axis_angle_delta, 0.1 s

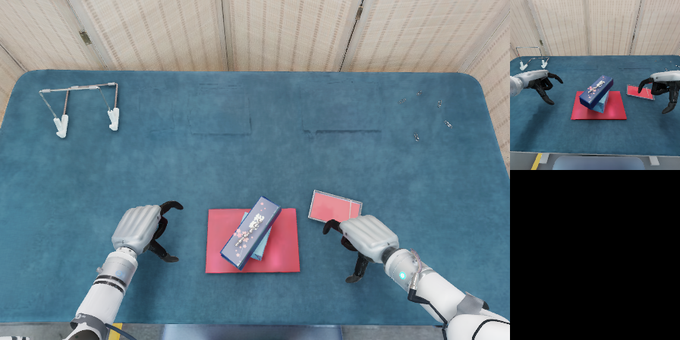R 327 -196 98, -34 58 -74, 93 34 -16, 104, tips -23 69 135, -35 161 136, -34 87 88, -48 86 75, -63 84 62. L 375 161 87, -2 -71 -70, 100 -2 -1, 105, tips 13 72 134, 26 168 135, 35 91 91, 42 91 65, 60 93 55. Camera 202 -11 863, 39 0 -92, 0 -100 1

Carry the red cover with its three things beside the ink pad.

done
